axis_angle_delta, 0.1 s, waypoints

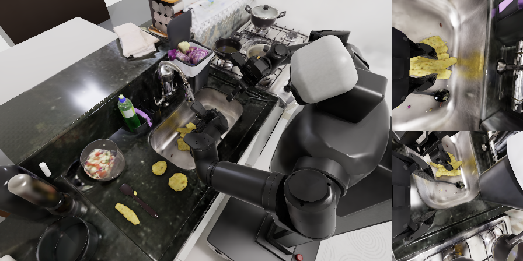R 385 -282 62, 33 -9 -94, -27 -96 0, 92. L 517 -96 -110, 59 -4 -81, 0 -100 5, 44. Camera 125 451 822, 33 -48 -81, -83 -56 -1

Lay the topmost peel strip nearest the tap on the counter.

right position: 0.1 0.0 0.1; rotation: 0.44 -0.65 -0.62 0.8; gripper: 9.2
left position: 0.2 0.1 -0.6; rotation: 0.35 0.93 0.05 0.6; gripper: 5.4
